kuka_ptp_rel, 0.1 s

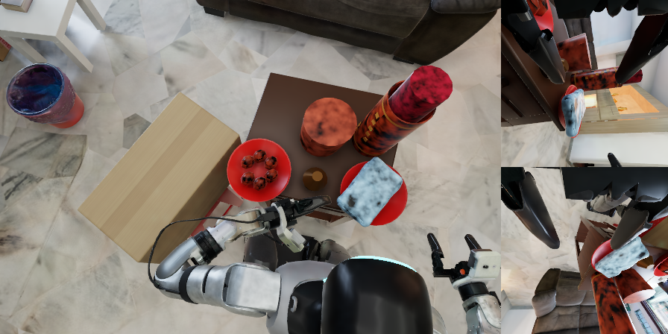R joints 54 -35 -44 -40 51 25 31, 172 -277 882, 88 18 -43, -19 98 1, 78. L joints 7 56 -26 -34 52 -22 -3, 193 22 868, 47 -86 -21, 11 -18 98, 77. Camera 55 148 1609, 26 6 -96, 20 -98 -1

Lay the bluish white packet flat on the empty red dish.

END
